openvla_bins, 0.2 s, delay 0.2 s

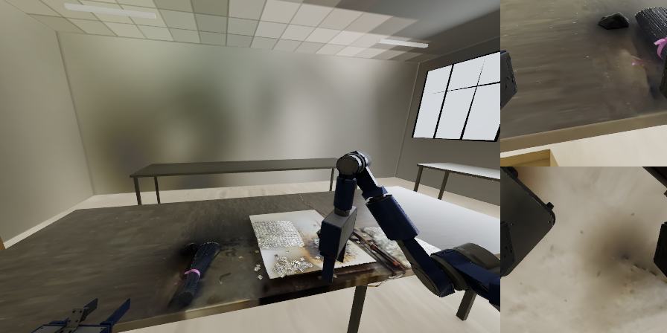R 245 292 468, 0 97 23, 71 -16 68, 86. L -401 399 454, 0 13 99, 100 1 0, 86. Base. Head 0 13. Camera 628, 0 -97 -23

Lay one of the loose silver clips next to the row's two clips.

128 128 128 128 128 128 255 128 128 128 128 128 128 255 136 128 129 128 128
